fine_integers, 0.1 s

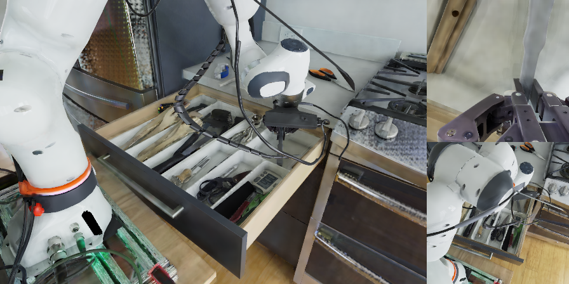R 635 -118 -106, 23 13 -96, -55 83 -2, 14. Camera -63 -514 412, 56 59 -57, 72 -70 -2
63544,-11784,-10553,-8376,27526,826,1441

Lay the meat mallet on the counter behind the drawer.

60250,-11967,-6436,-8409,27649,1073,5
